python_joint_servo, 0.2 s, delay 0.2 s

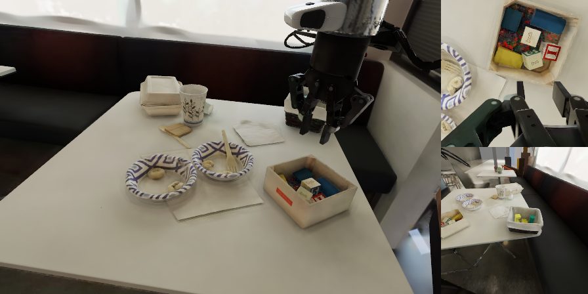R joints -12 -13 7 -158 2 146 -83, 383 -40 178, 0 0 -100, -97 25 0, 38. Camera 312 409 397, 43 -73 -53, -84 -54 6
arm.servo_j([-0.218, -0.224, 0.123, -2.762, 0.043, 2.548, -1.454])
arm.gripper.move(0.038)

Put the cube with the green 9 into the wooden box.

arm.servo_j([-0.222, -0.216, 0.124, -2.758, 0.040, 2.550, -1.453])
